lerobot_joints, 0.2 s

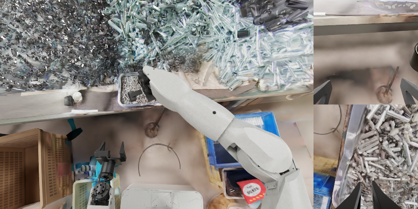R joints -76 -14 90 64 7 -27 80, 671 62 613, -1 -1 -100, 91 42 -1, 15. L joints -32 3 2 -125 5 26 0, 435 244 555, 92 0 -40, 2 -100 3, 89. Camera 398 8 1378, 28 4 -96, 4 -100 -3
{"right_j1.pos": -75.6, "right_j2.pos": -13.7, "right_j3.pos": 90.4, "right_j4.pos": 64.3, "right_j5.pos": 7.0, "right_j6.pos": -26.9, "right_j7.pos": 79.9, "right_grip.pos": 16, "left_j1.pos": -32.0, "left_j2.pos": 2.9, "left_j3.pos": 2.4, "left_j4.pos": -124.8, "left_j5.pos": 5.2, "left_j6.pos": 26.2, "left_j7.pos": -0.4, "left_grip.pos": 99}

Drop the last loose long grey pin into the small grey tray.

{"right_j1.pos": -75.2, "right_j2.pos": -13.3, "right_j3.pos": 90.5, "right_j4.pos": 63.7, "right_j5.pos": 6.9, "right_j6.pos": -26.6, "right_j7.pos": 79.6, "right_grip.pos": 17, "left_j1.pos": -31.9, "left_j2.pos": 2.8, "left_j3.pos": 2.2, "left_j4.pos": -124.9, "left_j5.pos": 5.1, "left_j6.pos": 26.5, "left_j7.pos": -0.6, "left_grip.pos": 99}
